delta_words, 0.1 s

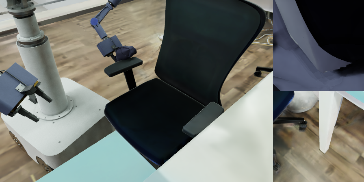R -300 481 488, 70 71 -11, -15 -1 -99, 81. L -111 732 1192, 54 70 -46, -65 1 -76, 43. Camera 1353, 0 64 77, 100 0 0

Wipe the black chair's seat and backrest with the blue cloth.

R right 0 open 1 L left 11 down 1 near 9 cw 1 close 13
